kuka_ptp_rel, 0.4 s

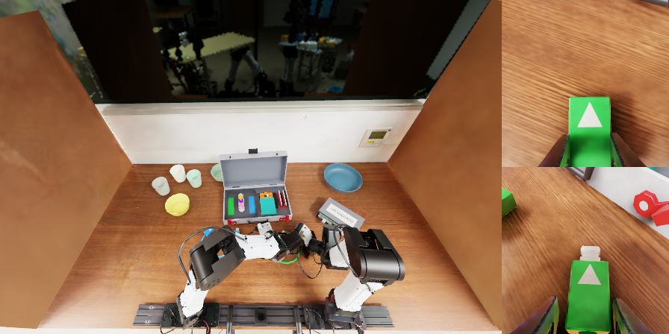R joints -5 99 14 37 -47 -40, 281 -146 14, 51 70 -50, 81 -59 1, 32. L joints -61 114 68 -37 -33 -79, 256 -19 19, 51 19 -84, 35 -94 0, 24. Camera -75 20 878, 68 2 -74, 1 -100 -2

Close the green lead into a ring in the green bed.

R: PTP_REL {A1 0.05, A2 0.04, A3 -0.30, A4 0.70, A5 0.08, A6 -0.10}
R: GRIP(31.0)
L: GRIP(0.0)
